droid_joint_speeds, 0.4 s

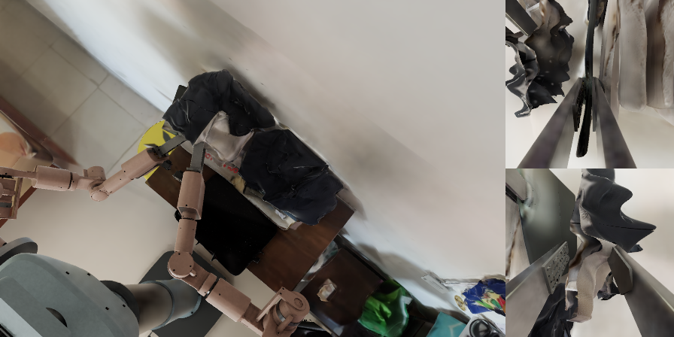R joints -45 97 0 -90 -36 63 -7, 491 103 305, 84 53 -8, 8 4 100, 48. L joints -88 -75 147 -63 138 64 -54, 498 197 192, 89 -34 30, 34 5 -94, 9. Camera 312 -228 1608, 17 14 -98, 63 -78 0

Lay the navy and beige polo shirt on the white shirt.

[0.00, 0.00, 0.00, 0.00, 0.00, 0.00, 0.00, 0.92, -0.03, -0.07, -0.02, 0.20, 0.07, 0.08, -0.10, 1.00]
